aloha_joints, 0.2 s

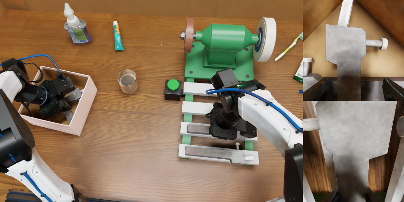R joints 19 94 58 -55 -8 114, 259 -140 64, -1 13 -99, -100 6 2, 24. L joints 30 114 76 -49 25 86, 354 367 45, 23 -36 -90, -84 -54 0, 54. Camera -4 2 846, 42 7 -91, 5 -100 -6
[0.521, 1.997, 1.321, -0.860, 0.439, 1.502, 0.58, 0.331, 1.647, 1.020, -0.954, -0.138, 1.987, 0.26]

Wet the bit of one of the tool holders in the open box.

[0.515, 2.026, 1.339, -0.850, 0.424, 1.496, 0.59, 0.332, 1.659, 1.026, -0.957, -0.142, 1.990, 0.58]
